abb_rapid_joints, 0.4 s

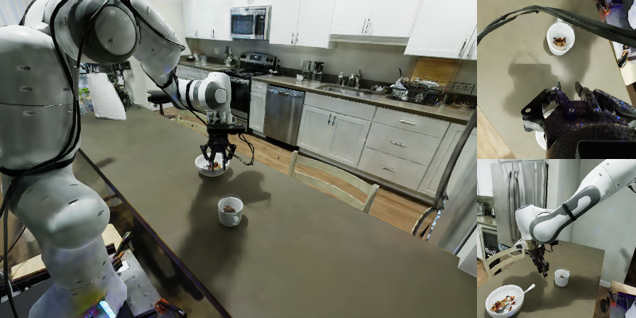R joints 13 10 2 -120 -9 117 -44, 498 104 143, -19 -20 -96, -90 44 8, 40. Camera 6 -500 617, 62 62 -49, 72 -70 2
MoveAbsJ [13.4,9.8,1.9,-119.8,-8.7,116.7,-44.0], vmax, fine, tool0;
g_MoveTo 40.4;

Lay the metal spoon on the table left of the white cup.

MoveAbsJ [19.4,19.5,3.5,-106.8,-15.1,108.0,-33.4], vmax, fine, tool0;
g_MoveTo 40.2;
